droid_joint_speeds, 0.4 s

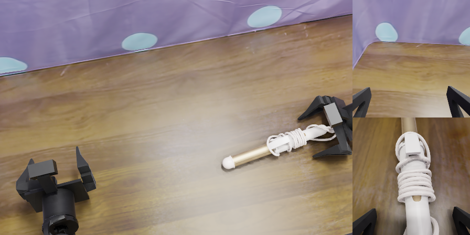R joints 12 -29 -8 95 10 6 92, 397 -303 19, -1 76 -64, 100 1 0, 89. L joints -30 5 2 -125 5 25 -1, 455 245 124, 94 0 -34, 0 -100 0, 89. Camera 174 71 966, 34 -9 -94, -25 -97 0

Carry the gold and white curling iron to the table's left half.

[0.00, -0.01, 0.01, 0.00, 0.01, -0.01, 0.01, 0.05, 0.00, 0.00, 0.00, 0.00, 0.00, 0.00, 0.00, 0.03]
